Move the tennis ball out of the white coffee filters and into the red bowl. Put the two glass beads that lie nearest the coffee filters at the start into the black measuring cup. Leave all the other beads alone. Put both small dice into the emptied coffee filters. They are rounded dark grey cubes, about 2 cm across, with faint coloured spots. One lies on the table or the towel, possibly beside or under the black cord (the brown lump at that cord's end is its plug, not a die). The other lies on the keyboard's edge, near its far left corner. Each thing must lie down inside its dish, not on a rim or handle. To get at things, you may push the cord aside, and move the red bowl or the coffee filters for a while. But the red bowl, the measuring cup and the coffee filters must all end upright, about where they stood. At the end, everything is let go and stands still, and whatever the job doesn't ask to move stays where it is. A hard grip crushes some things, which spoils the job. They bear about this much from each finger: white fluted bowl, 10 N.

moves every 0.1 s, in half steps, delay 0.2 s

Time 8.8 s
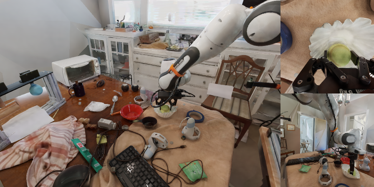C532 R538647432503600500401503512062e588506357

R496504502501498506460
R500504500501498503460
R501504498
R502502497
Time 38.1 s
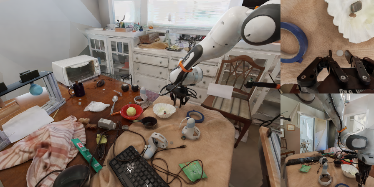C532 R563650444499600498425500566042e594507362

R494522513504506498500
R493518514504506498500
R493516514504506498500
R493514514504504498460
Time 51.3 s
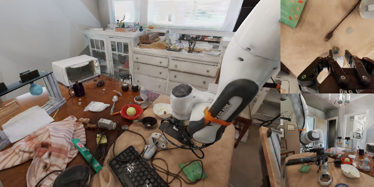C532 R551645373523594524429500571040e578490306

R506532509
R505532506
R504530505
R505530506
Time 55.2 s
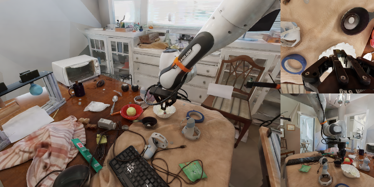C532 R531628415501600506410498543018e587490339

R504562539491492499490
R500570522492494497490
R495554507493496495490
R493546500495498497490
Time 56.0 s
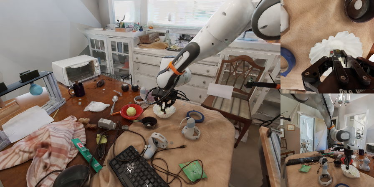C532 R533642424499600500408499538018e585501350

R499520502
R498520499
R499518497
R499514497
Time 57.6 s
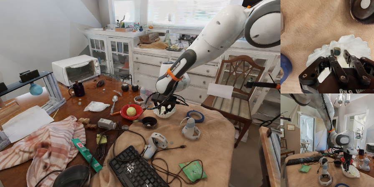C532 R533649423500600500408500538033e584505351

R501478498
R501456498
R506418502
R515384503
R540382509
R565392511495500497500
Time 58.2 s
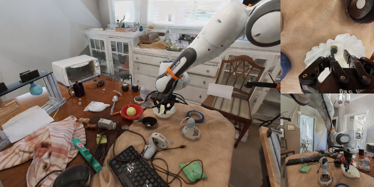C532 R530643425498600502408497538033e585503350

R591422517495500494500
R603448520493498493500
R608468524493498493506
R605480527493498495506
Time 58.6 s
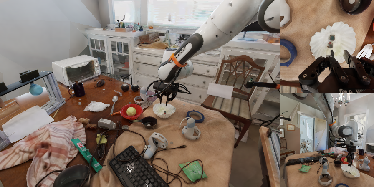C532 R537631431498600503408497539033e589496349

R603486527493498495507
R597488528493496495500
R594492529495496497500
R590496528495496497500
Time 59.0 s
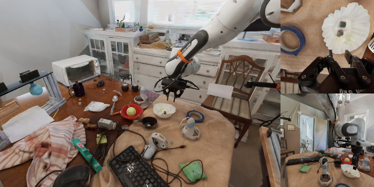C532 R550631438499600502408498540042e594494353

R590502528495498497500
R589506530494498498500
R585514532
R579520530
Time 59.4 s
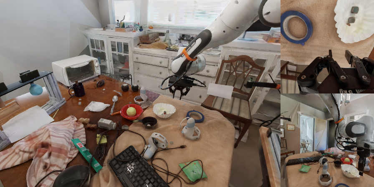C532 R562631445500600502408499539042e598494357

R554518520
R541520518
R529522518
R520518514
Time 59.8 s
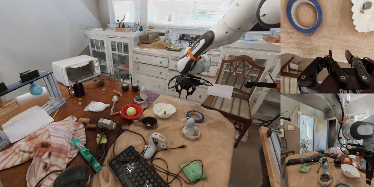C532 R573634450501600501408500539042e601496361

R520520514
R518520513
R514518512
R510518510
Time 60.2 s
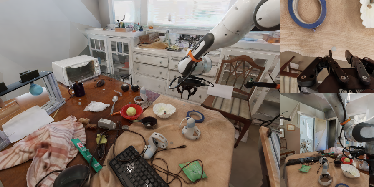C532 R577637451501600500408501539042e602498363

R506518509
R504518508
R503518507
R501520506
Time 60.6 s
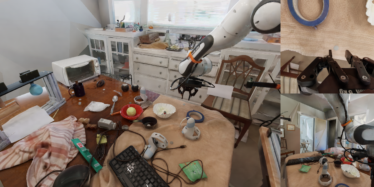C532 R578639452501600500408501539042e602500364

R499516504
R499510504
R499504504
hold
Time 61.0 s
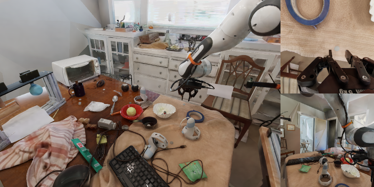C532 R579642453501600500408501538042e602501365

hold
hold
hold
hold
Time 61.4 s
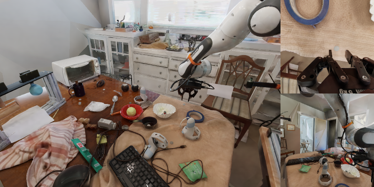C532 R579642453500600500408500538042e602501366

hold
hold
hold
hold
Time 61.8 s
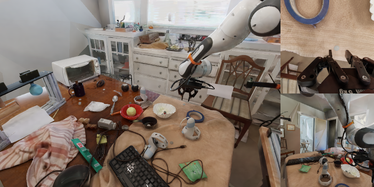C532 R578642453500600500408500538042e602502366

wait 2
R501512503
R497524508
R497534508
R498542510
R499536509
R499534509
R500530507
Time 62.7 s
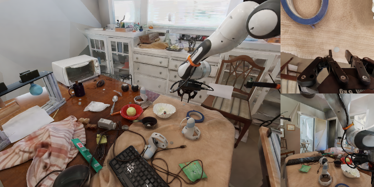C532 R578646453500600499408500538042e602504367

R498524506
R499522504
R501522503
R501518503
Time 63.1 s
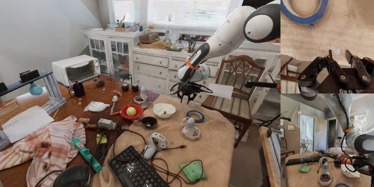C532 R578649454500600499408500539042e601507368

R501520503
R501520503
R501518503
R501514503
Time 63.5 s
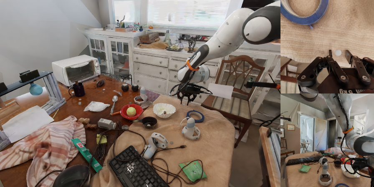C532 R578651453500600499408500539042e601508369

R499510504
R499506504
R499506504500500500460
R499506504500500500460
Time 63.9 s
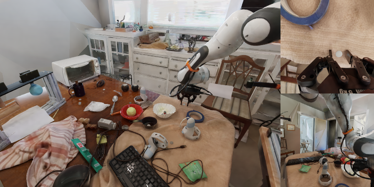C532 R579652453500600500408500539042e601509369

R501506503500500500462
R500506500500500500472
R504508498500500500482
R502508497500500500484
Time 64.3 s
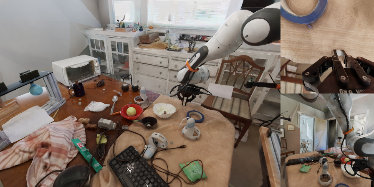C532 R578652454500600500408500539017e601509369

R502508497500500500484
R502508497500500500484
R502508497
R502508497
R502484497
R502462497
R487426486
R472392473
R456382455
R449388433496500495490
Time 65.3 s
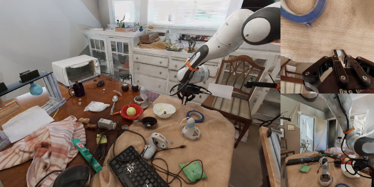C532 R576648456498600502408498538017e601506368

R448406417495502494490
R451424413494504491490
R456438413494504491490
R458446417494504491490
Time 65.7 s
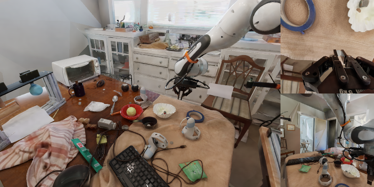C532 R564636450496600502407495536017e599499362

R458450420497504491490
R457452422497504491490
R455454420497504491490
R454458419497506491490
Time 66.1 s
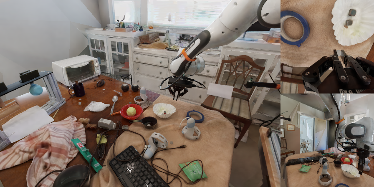C532 R554632441496600502407496536017e596494356

R453462421497506491490
R454464422497504491490
R454468422497504491490
R455470425497504491490
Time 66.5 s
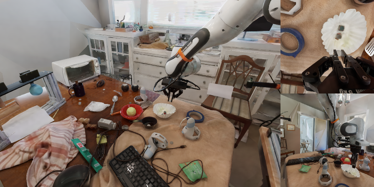C532 R542629432496600502407496536017e593492350

R455474425497504491490
R454476426497506491490
R451480430497506491490
R447484432497504491490
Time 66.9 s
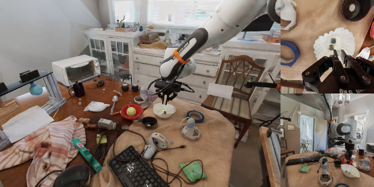C532 R532628423496600501407496536017e590492346

R444490437498504492490
R442496440498504492490
R441508442500504490490
R441518445500504490490
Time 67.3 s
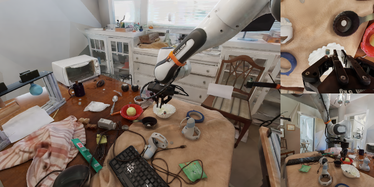C532 R521628413496600500407496537017e586493342

R443532448500504490490
R447540454500504490490
R459548464500504490490
R469552474501504491490
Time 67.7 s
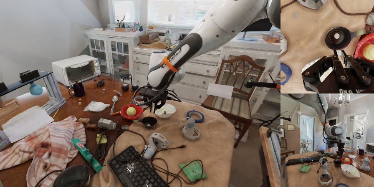C532 R511632405496600500407496537017e582496339

R485536487501504491490
R493532495503504492490
R496528499502504494490
R497518501503506495490
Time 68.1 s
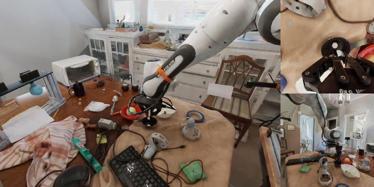C532 R508640401498600499407498536017e578502339

R497518501503506495490
R497518501502506497490
R496514502502504497490
R499512502
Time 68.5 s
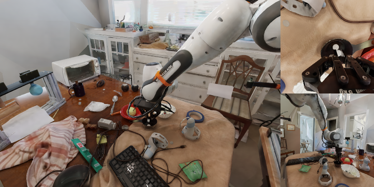C532 R508644401499600499407500537017e577505340

R502510504
R504506505504504498490
R505506503
R508506503
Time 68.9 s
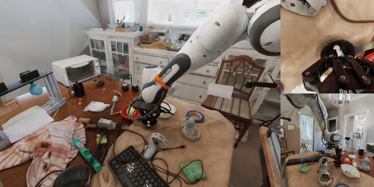C532 R508646401500600499407500536017e576507340

R506502502
R504500501
R503496499
R501494498
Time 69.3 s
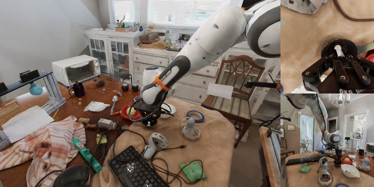C532 R509648402500600499407500537017e576508340

R501492498
R501492498
R501494498501504498514
R503494499501504498513
R503494499501502498513
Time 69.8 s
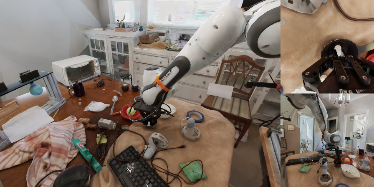C532 R509648402500600499407500538017e576508340

R503494499
R503494499
R501494498
R501494498
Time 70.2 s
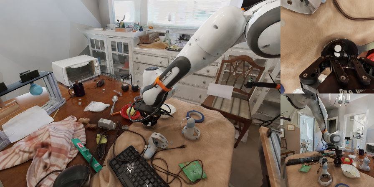C532 R509648402500600500408500539030e576508340

R502496497
R504498498
R505500496
R505500496
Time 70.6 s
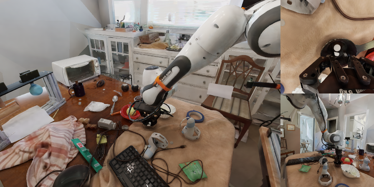C532 R508647402500600500408500538030e576508340

R505500496
hold
hold
hold
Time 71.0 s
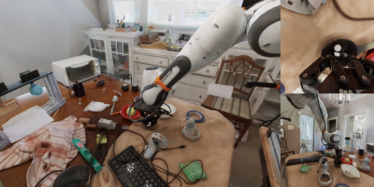C532 R509648402500600500408500539030e576507340

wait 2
R500480500
R500458500
R500416500
R503382499
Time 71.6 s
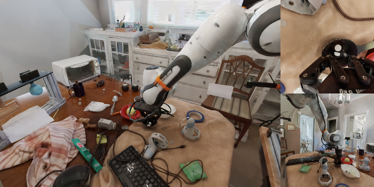C532 R509646402500600500408500538030e577505340

R508356496498500499537
R512342494499502497537
R515344489498502496540
R516352487498502496540
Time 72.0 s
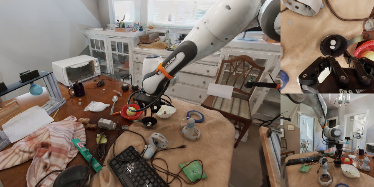C532 R507628403498600501407498538043e581496338

R515382489498502496536
R514408490499502494526
R513448492499502494517
R510478492501502496507
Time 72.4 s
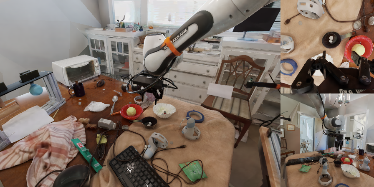C532 R508608403498600500407498538081e588486334

R506498495
R505506496
R503504499
hold
